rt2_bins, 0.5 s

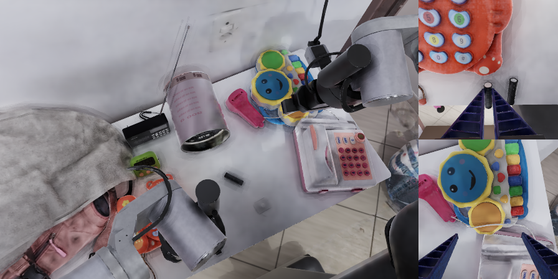R 398 -159 97, 31 -4 -95, -21 -98 -3, 103. L 221 215 26, -4 0 -100, 3 -100 0, 13. Camera 186 199 746, 33 -15 -93, -42 -91 0

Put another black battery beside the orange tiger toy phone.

0 128 128 128 128 128 128 0 129 128 127 128 128 127 186
